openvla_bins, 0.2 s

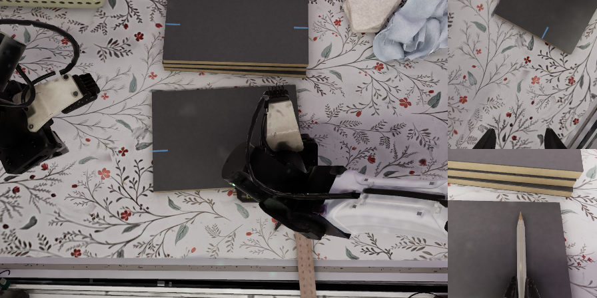R 80 -20 894, -6 -50 87, 100 -10 1, 7. L -234 -17 767, 28 13 95, 50 83 -26, 42. Camera 875, -1 -30 -95

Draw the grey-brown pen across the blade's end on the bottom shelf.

128 127 127 127 127 128 0 127 128 128 128 128 128 115
